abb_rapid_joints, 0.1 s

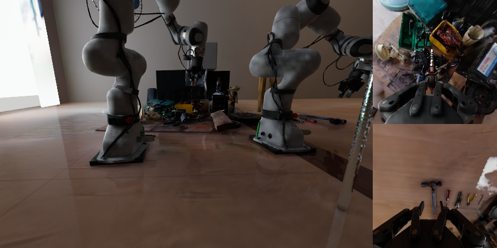R joints -34 32 -49 -100 50 116 76, 234 -956 178, 34 1 -94, 0 100 1, 50. L joints 61 -5 -102 -120 11 128 -71, 463 -33 264, 27 8 -96, 38 -93 3, 23. Camera -664 160 245, 97 -12 -23, -12 -99 0
T_ROB_R: MoveAbsJ [-34.3,31.9,-49.2,-100.4,50.4,116.4,75.7], vmax, fine, tool0;
T_ROB_R: g_MoveTo 50.3;
T_ROB_L: MoveAbsJ [60.6,-4.7,-102.4,-119.8,11.2,128.5,-71.3], vmax, fine, tool0;
T_ROB_L: g_MoveTo 22.5;

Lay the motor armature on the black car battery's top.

T_ROB_R: g_MoveTo 50.1;
T_ROB_L: MoveAbsJ [74.4,-19.7,-113.6,-110.3,-1.5,128.2,-59.2], vmax, fine, tool0;
T_ROB_L: g_MoveTo 0.3;
